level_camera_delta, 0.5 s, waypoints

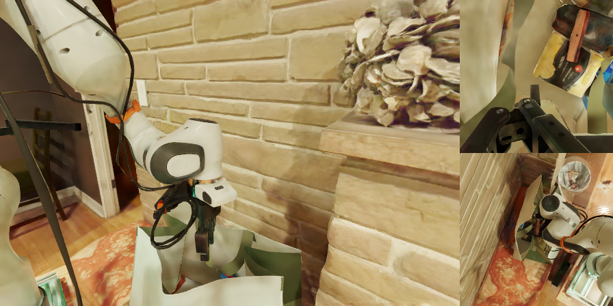R -60 435 484, -1 100 -4, 11 4 99, 58. Camera 923, 0 32 95, 100 0 0

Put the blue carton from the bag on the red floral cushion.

R528685538512552495501
